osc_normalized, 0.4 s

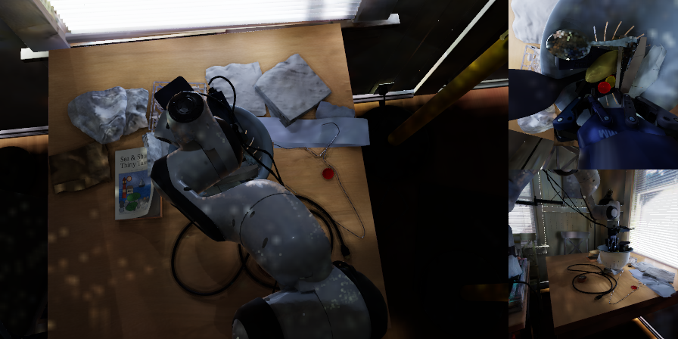R 671 112 133, -1 1 -100, -94 -34 0, 51. Camera 343 34 1265, 24 -4 -97, -16 -99 0

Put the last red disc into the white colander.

[-0.003, -0.014, 0.025, 0.000, 0.000, 0.000, -0.14]
